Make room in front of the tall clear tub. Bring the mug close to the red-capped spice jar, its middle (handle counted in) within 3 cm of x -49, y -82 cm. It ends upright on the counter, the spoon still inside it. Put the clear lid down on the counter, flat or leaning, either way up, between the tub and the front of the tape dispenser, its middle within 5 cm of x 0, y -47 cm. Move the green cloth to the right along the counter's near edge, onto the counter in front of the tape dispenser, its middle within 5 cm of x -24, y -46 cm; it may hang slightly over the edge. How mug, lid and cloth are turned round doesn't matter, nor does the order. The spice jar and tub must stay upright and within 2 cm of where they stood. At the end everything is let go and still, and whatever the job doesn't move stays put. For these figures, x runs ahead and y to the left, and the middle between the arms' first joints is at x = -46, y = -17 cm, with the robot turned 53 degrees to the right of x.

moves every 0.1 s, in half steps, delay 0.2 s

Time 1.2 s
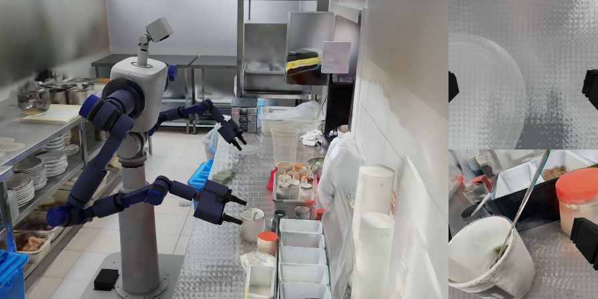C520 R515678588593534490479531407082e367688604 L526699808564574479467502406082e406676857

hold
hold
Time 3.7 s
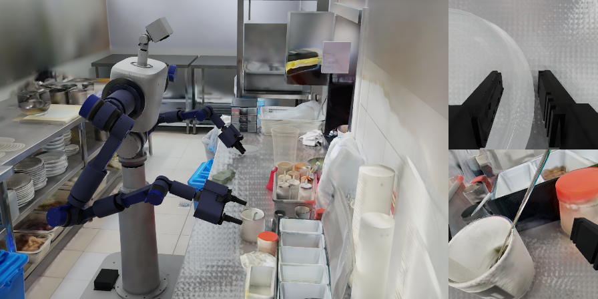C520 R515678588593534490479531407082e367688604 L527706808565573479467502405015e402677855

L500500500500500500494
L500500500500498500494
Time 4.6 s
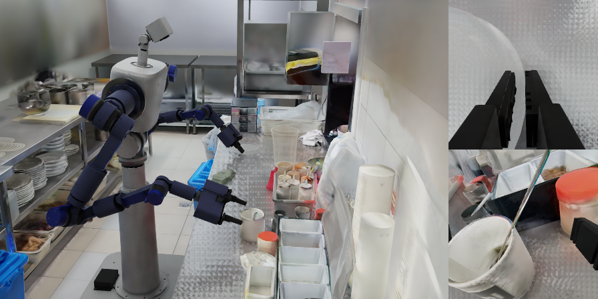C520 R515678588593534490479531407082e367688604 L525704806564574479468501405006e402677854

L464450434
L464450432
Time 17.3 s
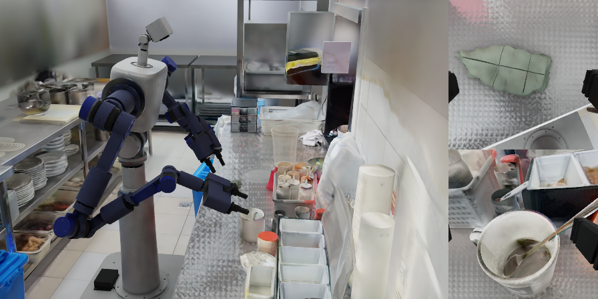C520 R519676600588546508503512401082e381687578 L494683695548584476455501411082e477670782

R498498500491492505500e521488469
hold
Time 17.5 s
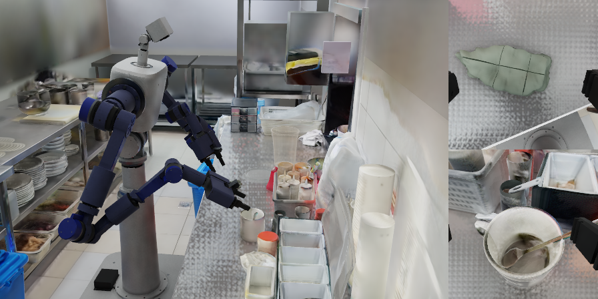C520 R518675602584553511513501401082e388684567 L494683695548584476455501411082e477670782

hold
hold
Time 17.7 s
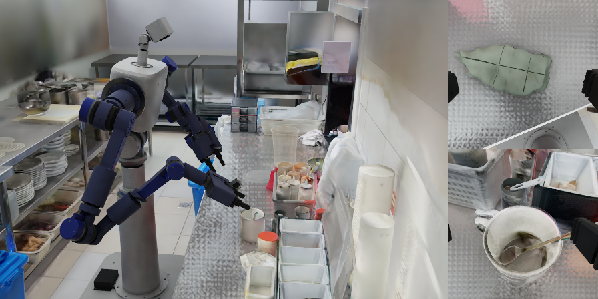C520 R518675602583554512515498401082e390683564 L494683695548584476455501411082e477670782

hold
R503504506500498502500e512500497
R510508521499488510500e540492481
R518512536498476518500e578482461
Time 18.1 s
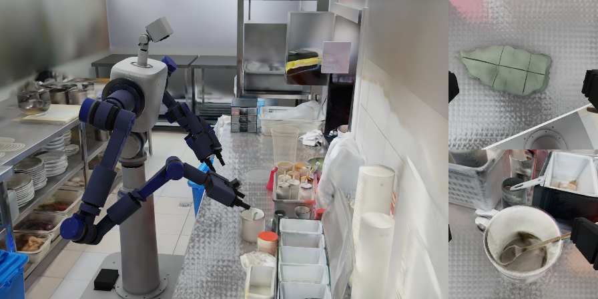C520 R518675602583554512515498401082e391683563 L494683695548584476455501411082e477670782

R519512540495468525500e599466448
R512510533491464529500e608452441
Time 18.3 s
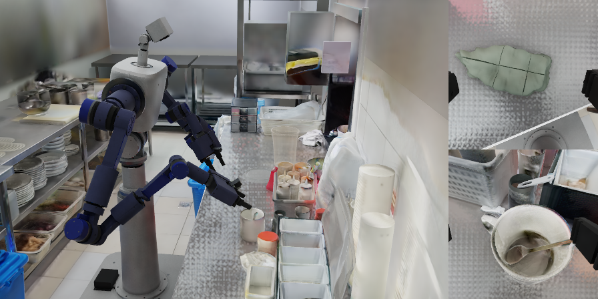C520 R519676605579559517522499402082e396681561 L494683695548584476455501411082e477670782

R506502517487464530500e604442442
R496498500485468528500e591438447
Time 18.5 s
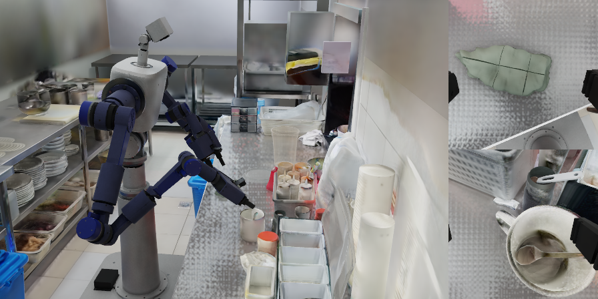C520 R521678610569567526535500406082e407677555 L494683695548584476455501411082e477670782

R491494493486476522500e566444458
R495494491491488513500e537464476
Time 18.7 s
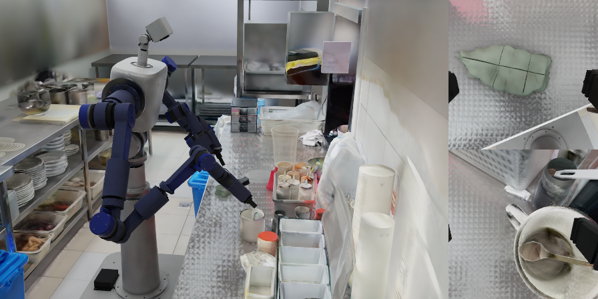C520 R521679611557576530547500412082e417671549 L494683695548584476455501411082e477670782

R500496496498496504500e513486490
hold
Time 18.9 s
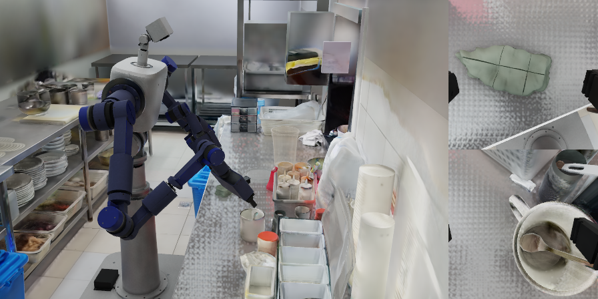C520 R520678610549581531553500415082e423666545 L494683695548584476455501411082e477670782

hold
hold
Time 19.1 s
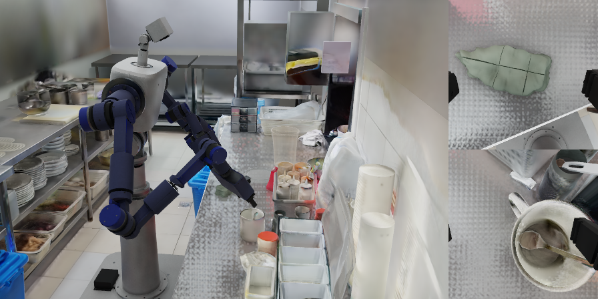C520 R519678610548582531554500416082e424665544 L494683695548584476455501411082e477670782

hold
R500506500500500500460
R500514502498500500460
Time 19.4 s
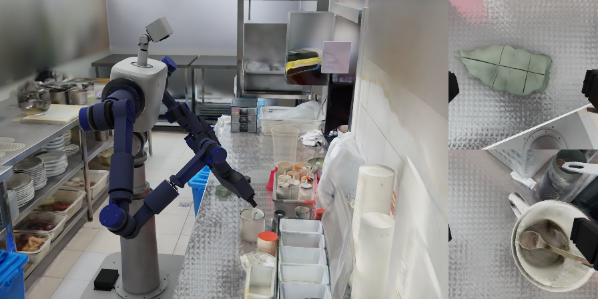C520 R519678610548582531554500416082e424665544 L494683695548584476455501411082e477670782

R500516502498500500468
R502516502500500500485
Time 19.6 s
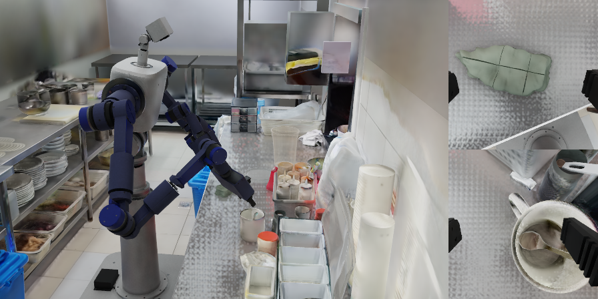C520 R519679610548582531555500416059e424665544 L494683695548584476455501411082e477670782

R500516502500500502493
R500516502
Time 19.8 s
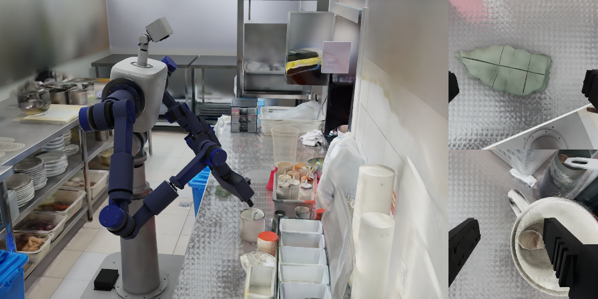C520 R520680610548582530555499416041e424665545 L494683695548584476455501411082e477670782

R500516502
R500516502
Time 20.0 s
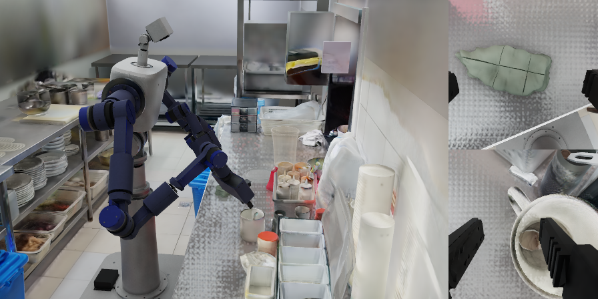C520 R520682610547583530555500416037e423666545 L494683695548584476455501411082e477670782

R500518500
R500516500
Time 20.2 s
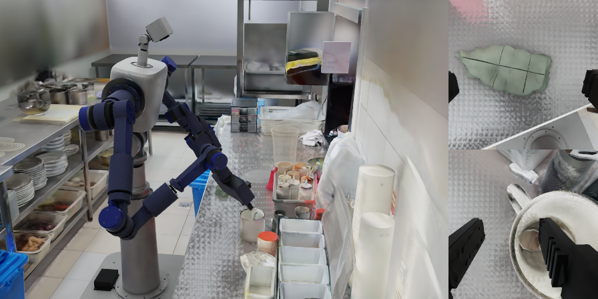C520 R520684610547583530555500416036e422666546 L494683695548584476455501411082e477670782

R500516500
R500516500
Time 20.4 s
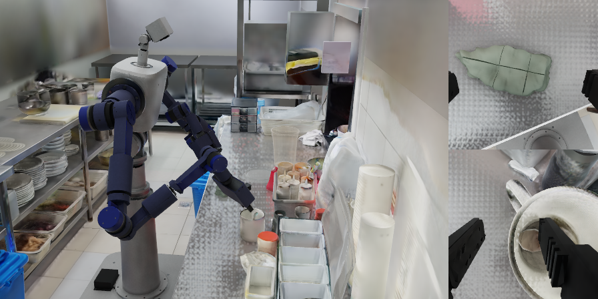C520 R520686610547583530555500416036e421667546 L494683695548584476455501411082e477670782

R500516502
R498516502
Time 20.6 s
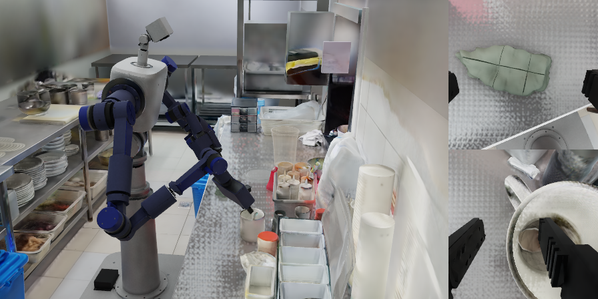C520 R520687610547583530555500416036e420667546 L494683695548584476455501411082e477670782

R498510500
R500510500
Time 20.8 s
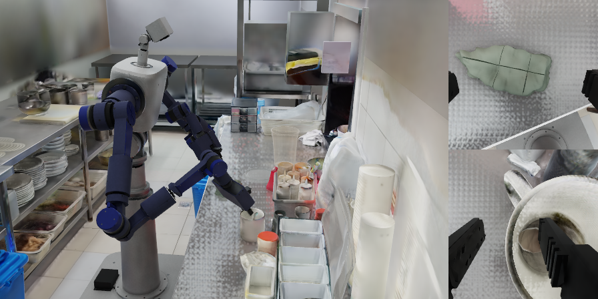C520 R520689610547583530555500416036e420668546 L494683695548584476455501411082e477670782

R500512500
R500510500
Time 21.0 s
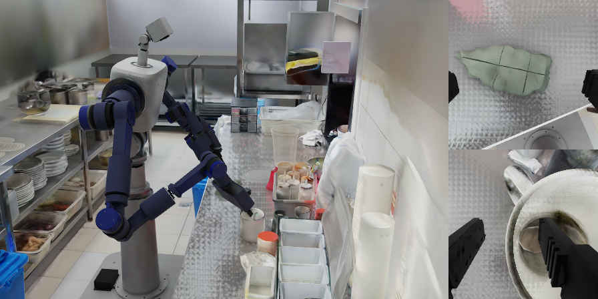C520 R520690610547583531555500416036e419668547 L494683695548584476455501411082e477670782

R500504502500500500464
R500500500500500500464
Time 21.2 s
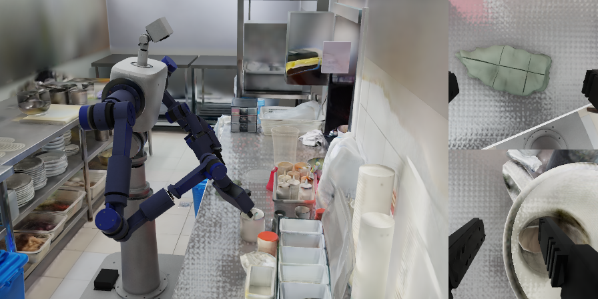C520 R520692610547583530555500416036e418669547 L494683695548584476455501411082e477670782

R500498500500500500478
R500500500500500500494
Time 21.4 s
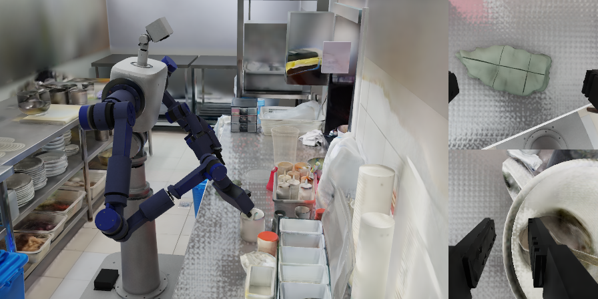C520 R520692610547583530555500416014e418669547 L494683695548584476455501411082e477670782

R500500500500500500493
R498500500500500500493
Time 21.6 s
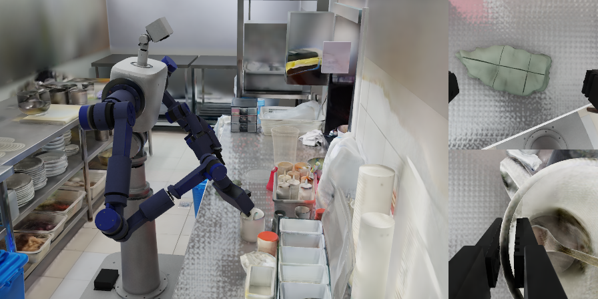C520 R520692610547583530555500416007e418669547 L494683695548584476455501411082e477670782

R500492500
R500486500
R500484500
R502482500
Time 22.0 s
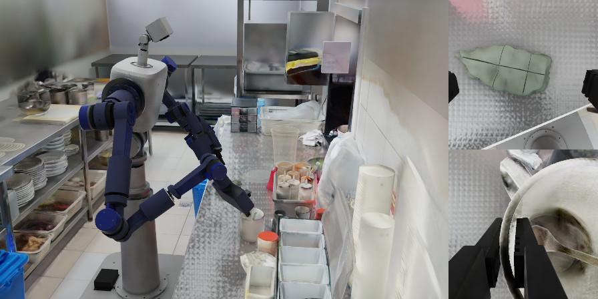C520 R519691610547583530554500416007e418669547 L494683695548584476455501411082e477670782

R502482500
R500482500
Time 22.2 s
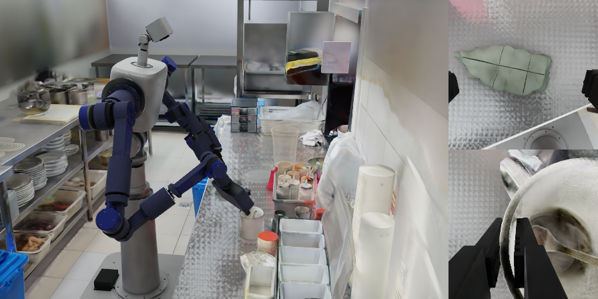C520 R519690610547583530554500416007e419668546 L494683695548584476455501411082e477670782

R500488500
hold
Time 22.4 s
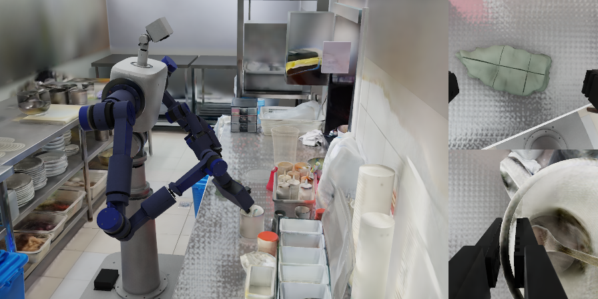C520 R519688610547583530554500416007e420668546 L494683695548584476455501411082e477670782

hold
hold
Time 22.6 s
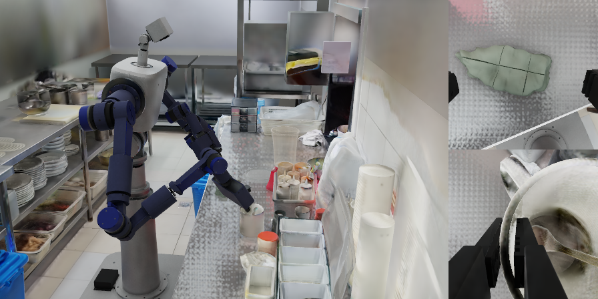C520 R519687610547583530554500416007e421667546 L494683695548584476455501411082e477670782

R499508472e480494486
R498522416e448480464
R495522404e445476460
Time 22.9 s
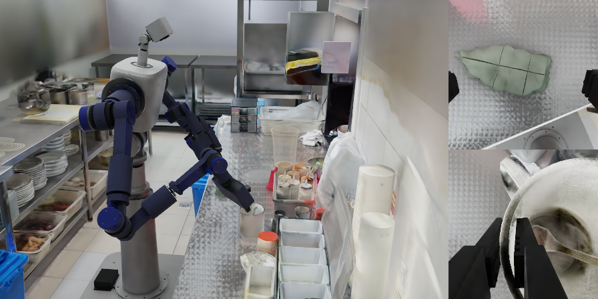C520 R519687608547583531555500417007e418666544 L494683695548584476455501411082e477670782

R496508450e474486481
R499502492
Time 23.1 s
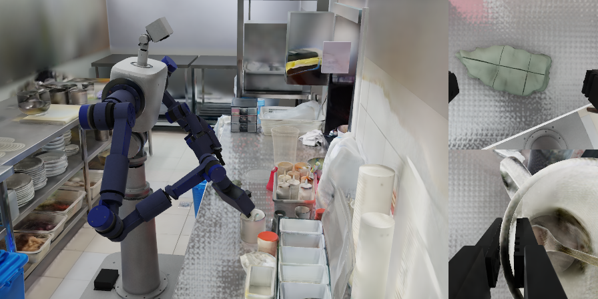C520 R519689599547583531555500416007e415665542 L494683695548584476455501411082e477670782

hold
hold
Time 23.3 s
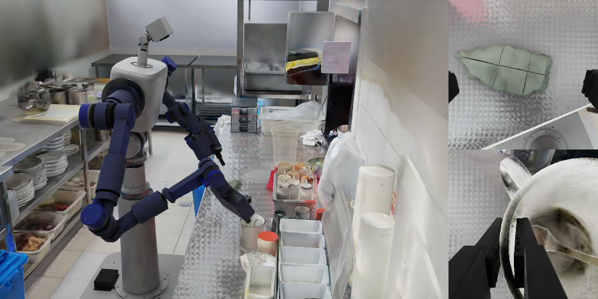C520 R519690595547583530554500416007e412664540 L494683695548584476455501411082e477670782

hold
R500504500
R500508500
R500510500
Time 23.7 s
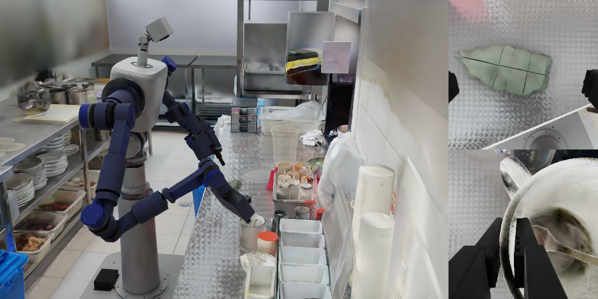C520 R519690596547583530554500416007e412664540 L494683695548584476455501411082e477670782

R500510500
R500506500500500500529
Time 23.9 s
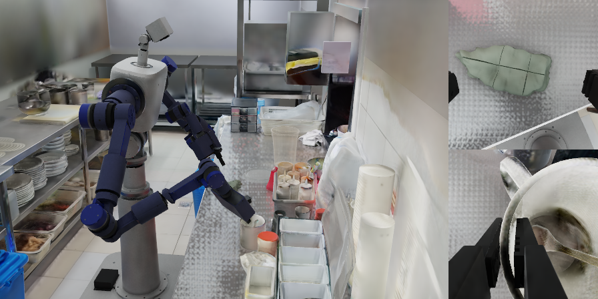C520 R519691596547583530555500416007e412664540 L494683695548584476455501411082e477670782

R500502500500500500529
R498500500500500500519
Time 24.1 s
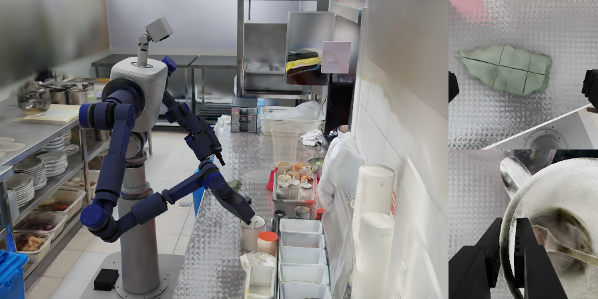C520 R519692596547583531555500416012e411664540 L494683695548584476455501411082e477670782

hold
R500478500
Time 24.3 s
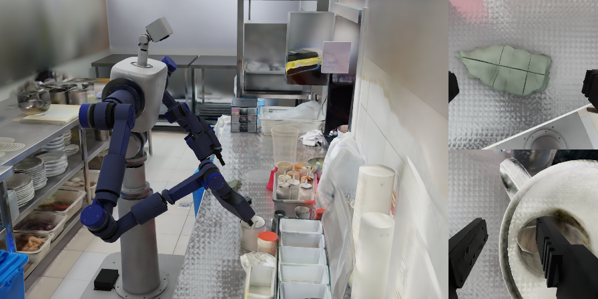C520 R519692596547583531555500416034e411664540 L494683695548584476455501411082e477670782

R500456500
R491440493
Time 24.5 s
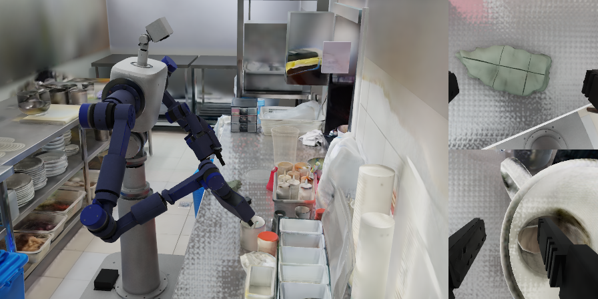C520 R519691596547583531555500416035e412664540 L494683695548584476455501411082e477670782

R483432488
R474440481500500500540
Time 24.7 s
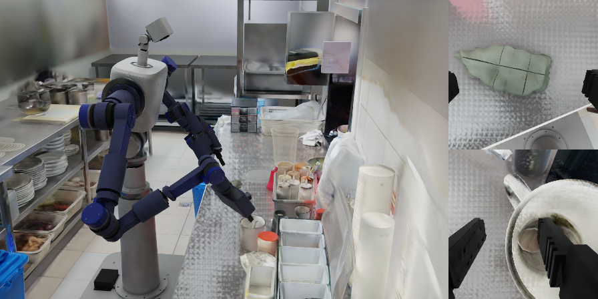C520 R518684595547583531555500416035e414661538 L494683695548584476455501411082e477670782

R465448476500500500540
R476474487498500500532
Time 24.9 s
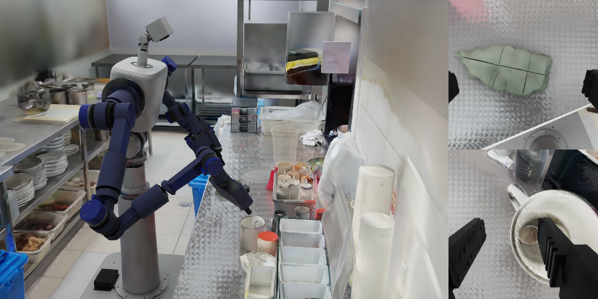C520 R517678594547582531555500416042e414659536 L494683695548584476455501411082e477670782

R494496497498500500515
R500500500
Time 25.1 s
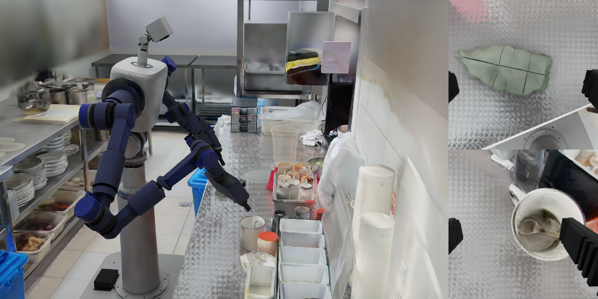C520 R514673592548582531555500416072e413656533 L494683695548584476455501411082e477670782

hold
hold
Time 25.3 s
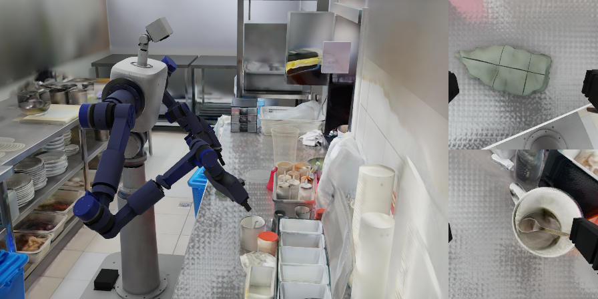C520 R513673592547583531555499416081e413656533 L494683695548584476455501411082e477670782

hold
hold
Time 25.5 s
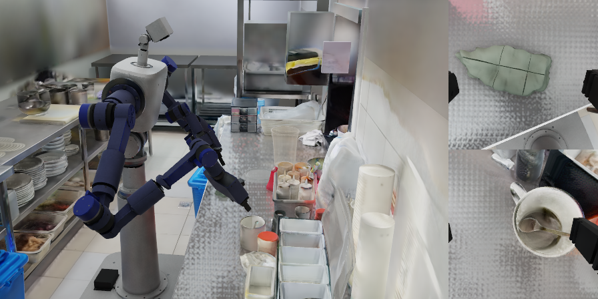C520 R513673592547583531555499416081e413656533 L494683695548584476455501411082e477670782

hold
hold
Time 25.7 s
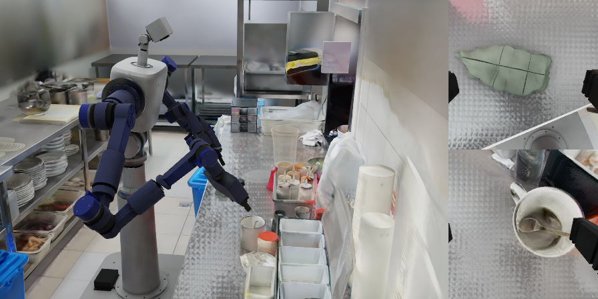C520 R513673592547583531555499416081e413656533 L494683695548584476455501411082e477670782

hold
hold
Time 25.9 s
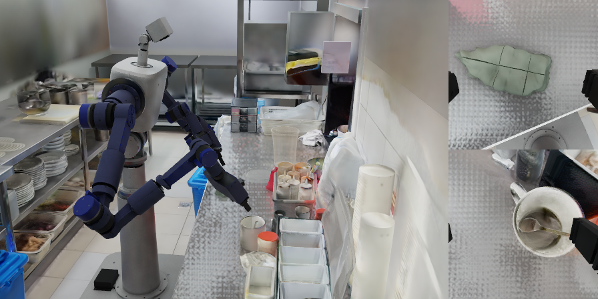C520 R513673592547583531555499416081e413656533 L494683695548584476455501411082e477670782

hold
hold
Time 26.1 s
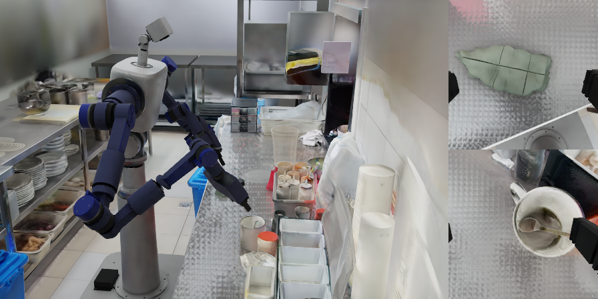C520 R513673592547583531555499416081e413656533 L494683695548584476455501411082e477670782

hold
hold
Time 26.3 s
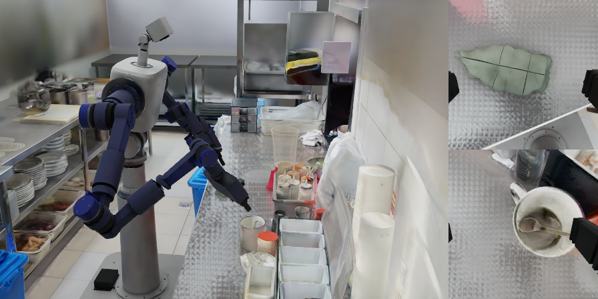C520 R513673592547583531555499416081e413656533 L494683695548584476455501411082e477670782

hold
hold
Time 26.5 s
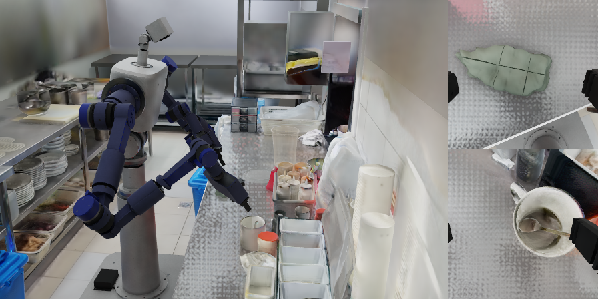C520 R513673592547583531555499416081e413656533 L494683695548584476455501411082e477670782

done
